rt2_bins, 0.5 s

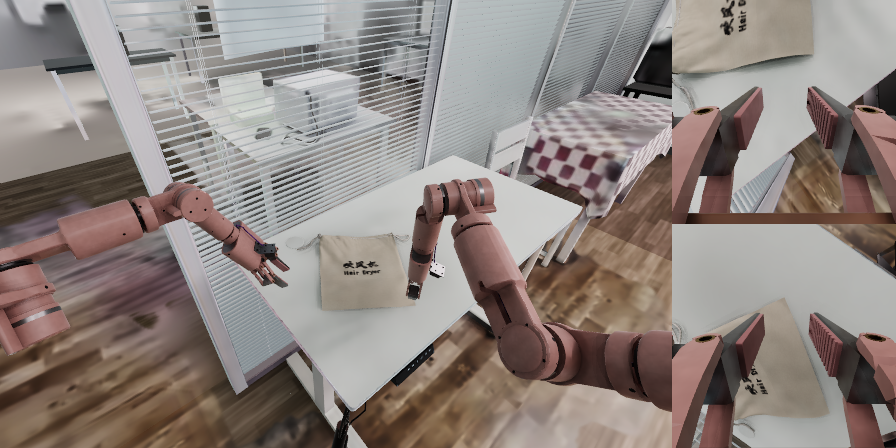R 596 -195 104, 26 -10 -96, -91 31 -28, 40. L 630 138 108, 19 -48 -85, -98 -1 -21, 40. Base. Camera 56 -1 716, 79 0 -61, 0 -100 0

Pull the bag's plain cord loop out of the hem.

0 128 128 128 128 128 128 129 128 128 128 128 128 128 131 138 111 134
